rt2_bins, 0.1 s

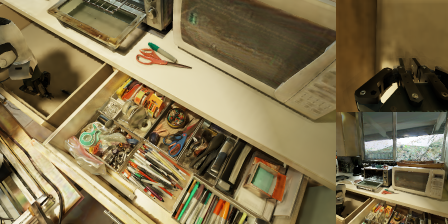R 289 198 46, -21 1 -98, 96 20 -20, 23. Camera 312 -543 757, 34 29 -89, 64 -77 0

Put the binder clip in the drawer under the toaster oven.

0 128 128 128 128 128 128 254
